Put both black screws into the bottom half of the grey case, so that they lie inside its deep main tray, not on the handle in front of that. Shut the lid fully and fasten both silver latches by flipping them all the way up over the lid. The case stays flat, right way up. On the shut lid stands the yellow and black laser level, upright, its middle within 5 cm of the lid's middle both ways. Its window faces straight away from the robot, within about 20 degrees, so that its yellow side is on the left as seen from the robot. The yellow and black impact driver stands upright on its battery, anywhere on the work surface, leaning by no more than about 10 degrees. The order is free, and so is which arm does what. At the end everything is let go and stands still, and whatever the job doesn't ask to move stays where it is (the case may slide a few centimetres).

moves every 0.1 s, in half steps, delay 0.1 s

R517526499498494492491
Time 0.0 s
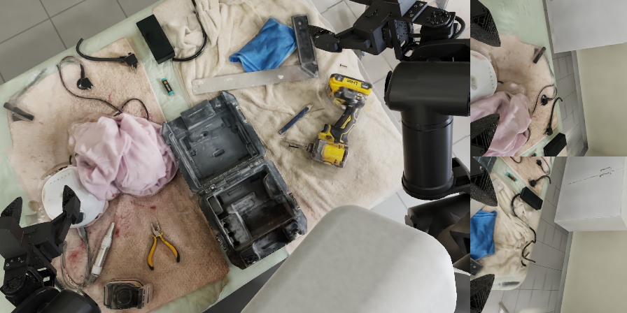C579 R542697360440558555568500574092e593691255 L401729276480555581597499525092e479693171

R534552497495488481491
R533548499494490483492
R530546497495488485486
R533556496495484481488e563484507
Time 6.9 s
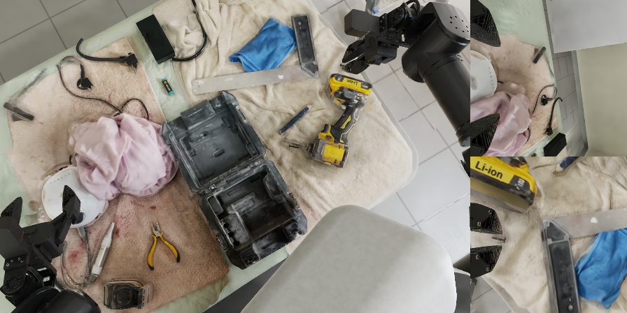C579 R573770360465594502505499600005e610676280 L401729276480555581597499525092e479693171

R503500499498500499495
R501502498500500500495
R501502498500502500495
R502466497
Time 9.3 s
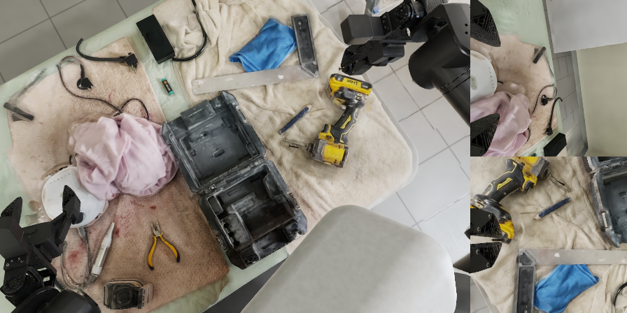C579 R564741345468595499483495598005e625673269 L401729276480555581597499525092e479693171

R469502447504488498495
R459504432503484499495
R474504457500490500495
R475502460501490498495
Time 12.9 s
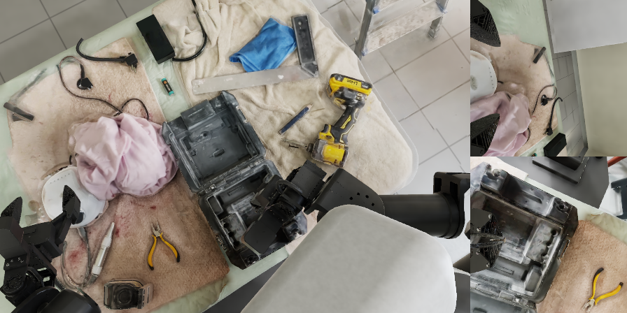C579 R515753264477597491422487562005e612685256 L401729276480555581597499525092e479693171

R488534497502490501495
R492536493500492500495
R492528498502494501495
R493520496500494500495
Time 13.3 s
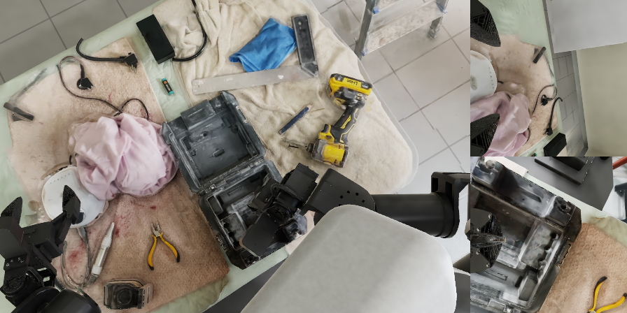C579 R513760263477597491419486558005e611686256 L401729276480555581597499525092e479693171

R495518497
R492514498
R493514496
R493512496
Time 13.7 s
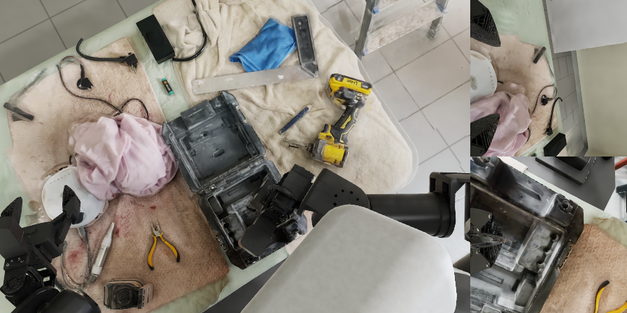C579 R513763263477597491419486557005e610686256 L401729276480555581597499525092e479693171

R495512497
R495512497
R495510497
R495504497502498501514
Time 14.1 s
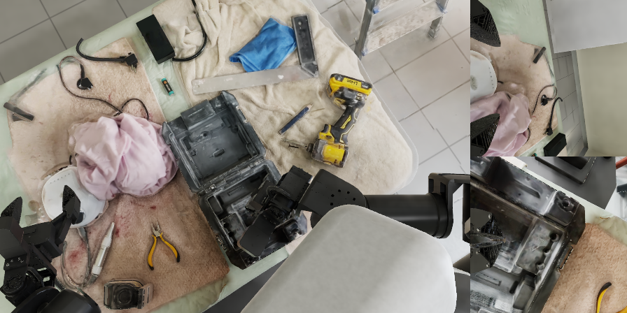C579 R513765263477597491419487557005e610687256 L401729276480555581597499525092e479693171

R495500497502498501511
R496500495500498500508
R497500498
hold
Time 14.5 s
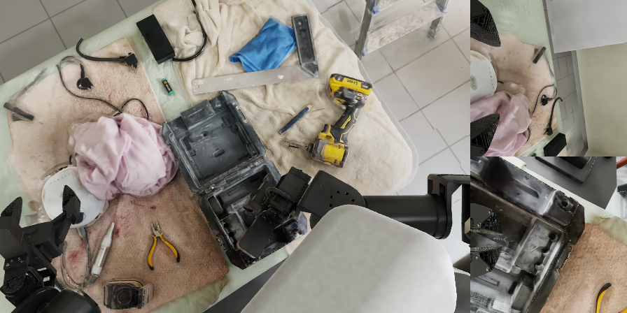C579 R512765263477597491419486557015e609687256 L401729276480555581597499525092e479693171

hold
hold
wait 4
R508468502
R516436505
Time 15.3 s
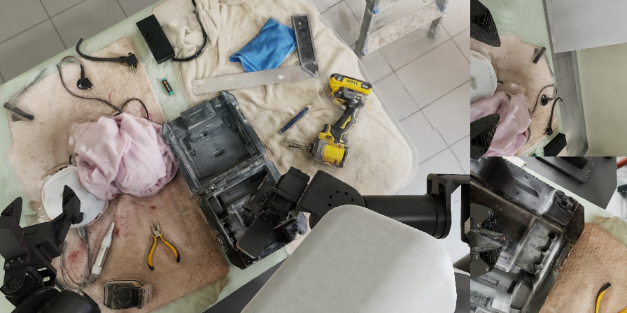C579 R513761262478597490418487556015e610686257 L401729276480555581597499525092e479693171

R514410511
R514400511
R528412528502502501514
R541426548504502500514
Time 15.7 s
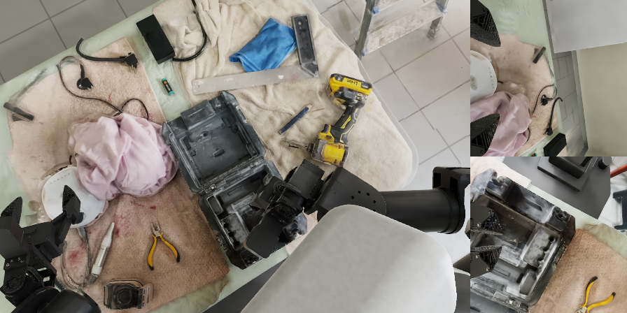C579 R517745264478597490418487555018e614683260 L401729276480555581597499525092e479693171

R552458557511504493520
R551484556514504488514
R550496549513502487509e520474537
R551496551514502488513e521470538
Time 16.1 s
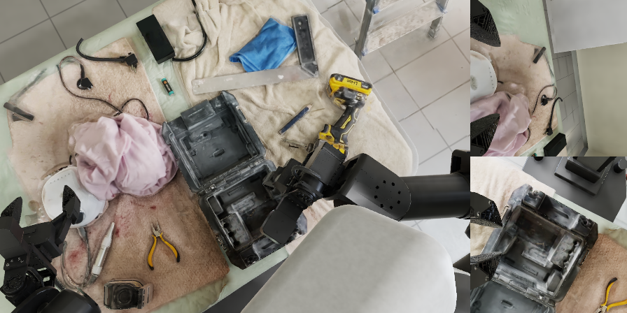C579 R528740275485599498418489556037e620679265 L401729276480555581597499525092e479693171

R554496553515502486510
R552498550513504487508
R551498551513504487513
R553498555515502486511
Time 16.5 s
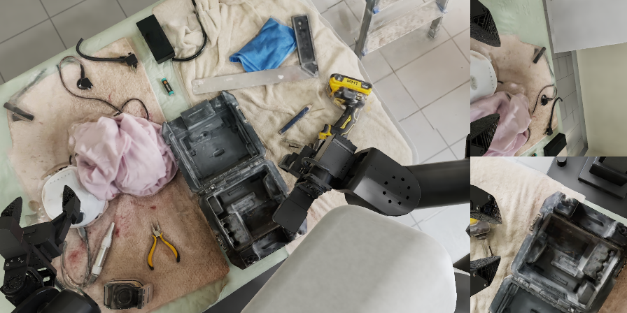C579 R540740286497600509417492555052e624672272 L401729276480555581597499525092e479693171

R553498552514502488508e519468527
R554500551513502487512e518468529
R554498553514504485510
R554498551515504486508
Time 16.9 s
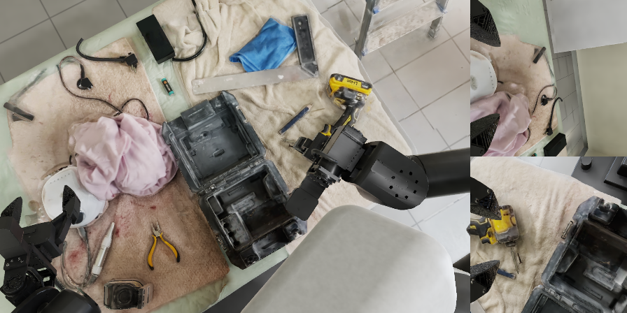C579 R549740295506598518417495555063e628668275 L401729276480555581597499525092e479693171

R552500550514502488513
R553502548513502487511
R548500545513502487508
R533498531508502491500
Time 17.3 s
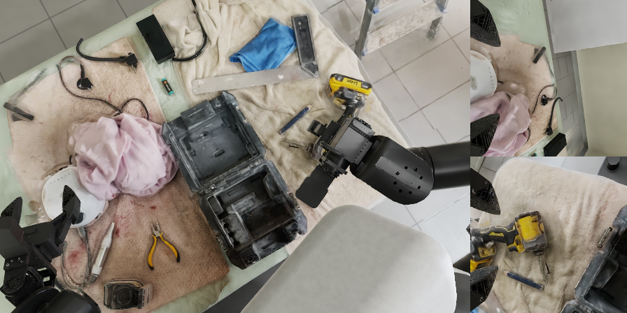C579 R560740305515595527417497556075e630664277 L401729276480555581597499525092e479693171

R524508522507500492508
R523514520507500492508e501492510
R520514517506500494506e498492511
R515510518507502497500
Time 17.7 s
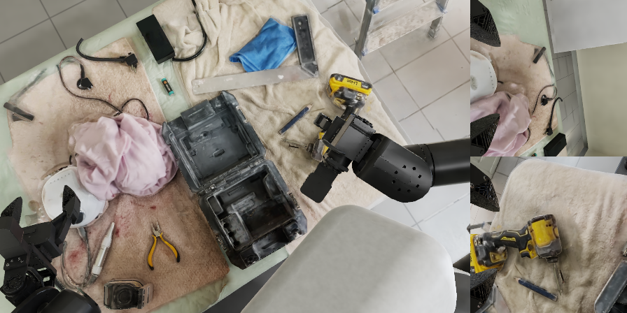C579 R564742309520593532417499555083e631662278 L401729276480555581597499525092e479693171

R512508514504502498500
R510508511504502498500
R508506510
R508506507504502498500
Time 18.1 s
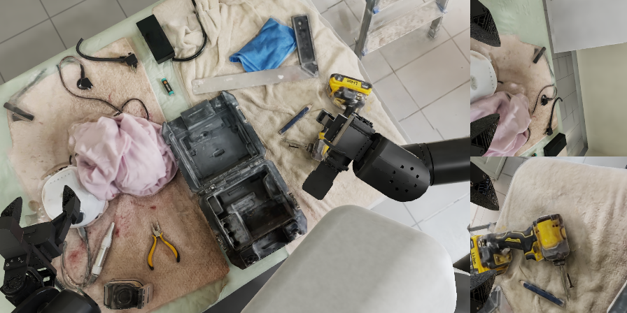C579 R566743311521592533417499555083e631662278 L401729276480555581597499525092e479693171

R509506508
R510506506501502498500
R506504506
R502502504
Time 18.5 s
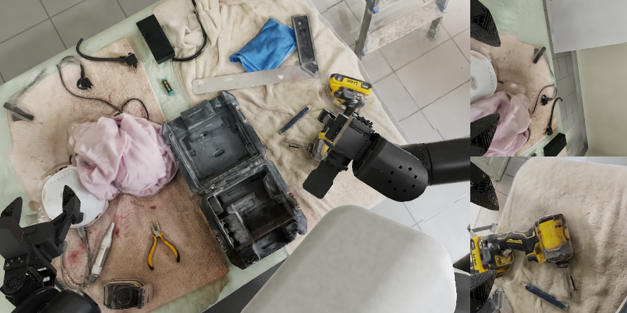C579 R567744312523591534417500556083e630662278 L401729276480555581597499525092e479693171

hold
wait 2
R506520510
R512540519
R520556521
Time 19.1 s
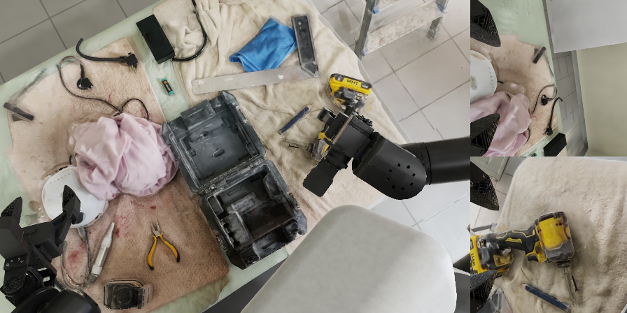C579 R568748314523591535417499556083e630663278 L401729276480555581597499525092e479693171

R520564521
R517546515
R517546515
R514554520
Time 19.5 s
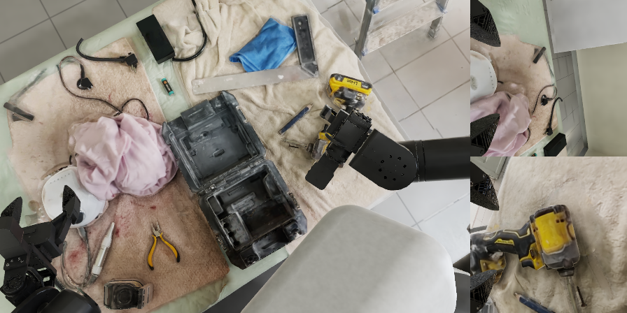C579 R571759318522591535417499556083e629665277 L401729276480555581597499525092e479693171

R515546514
R508520507501500498460
R502504501500500500460
R501502498498500499460
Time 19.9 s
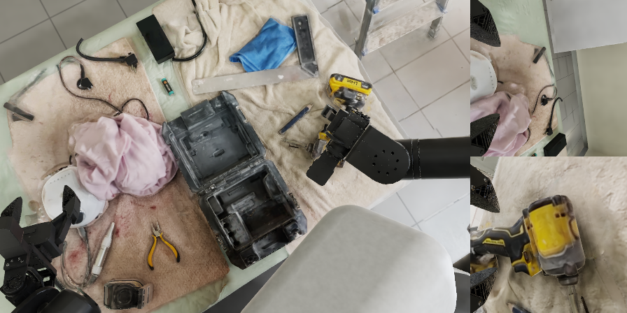C579 R573765320523591535418499557056e628666276 L401729276480555581597499525092e479693171

R501502498498500499460
R501500498500500500460
R501500498500500500460
R501500498500500500460
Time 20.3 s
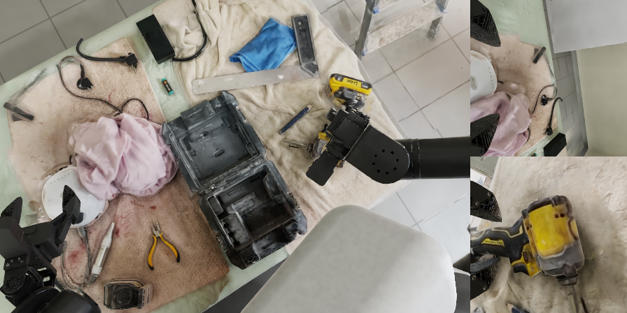C579 R573765320523591535418500557053e628666277 L401729276480555581597499525092e479693171

R501482498
R500464500
R496442507
R491426515
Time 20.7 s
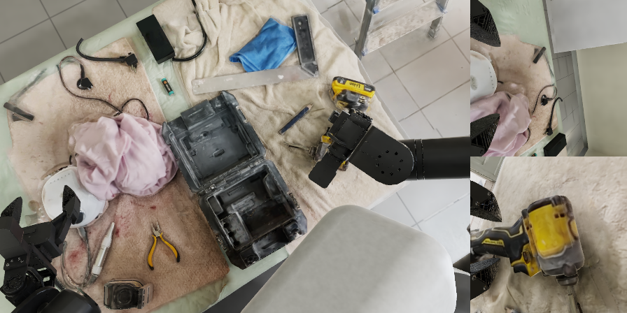C579 R574760317525591532417503556053e630664277 L401729276480555581597499525092e479693171

R490448520505500503490
R489474522507500504490
R493488516
R495488513
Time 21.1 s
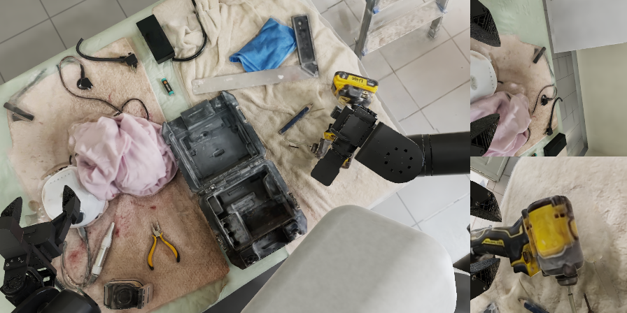C579 R573755318524591533417502556053e631661278 L401729276480555581597499525092e479693171

R495488513
R495488513
R496492511
R497494510
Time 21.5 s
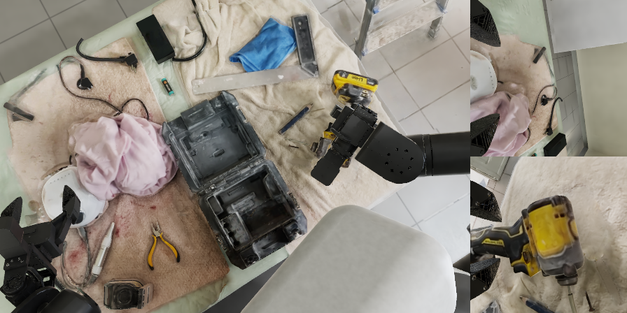C579 R573754319524591534417501556053e632661278 L401729276480555581597499525092e479693171

R499496506
R498496503
R499498502
hold
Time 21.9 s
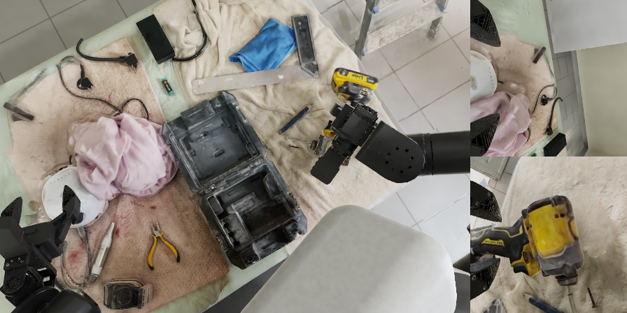C579 R573754320523591535417500556053e632660279 L401729276480555581597499525092e479693171

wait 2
R498496499496506514490
R498490499494512526490
R502484501493514531490
R501486498492514533490
